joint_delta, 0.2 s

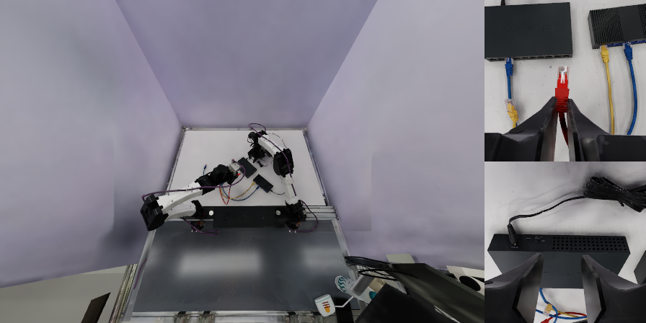R joints 27 135 120 -75 0 75, 386 -68 54, 0 0 -100, -74 -68 0, 36. L joints -51 59 37 -9 0 -1, 204 52 152, 54 -66 -52, -77 -63 0, 11. Camera -171 11 954, 52 0 -86, -1 -100 -1

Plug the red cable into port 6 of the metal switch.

R500500500500500500501 L511540431646501502489
